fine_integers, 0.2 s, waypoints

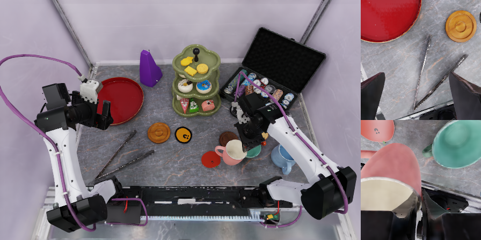R 164 -211 154, 11 13 -99, 30 -95 -9, 6. L 241 329 271, 66 -24 -71, -34 -94 0, 86. Camera -163 5 954, 49 4 -87, 2 -100 -3
16376,-21130,15355,-29903,-4485,-1959,648,24068,32932,27087,27494,-4770,11302,8642

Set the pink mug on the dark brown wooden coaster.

17642,-20871,15552,-30415,-134,-2078,0,24040,32930,27106,27493,-4793,11315,8700
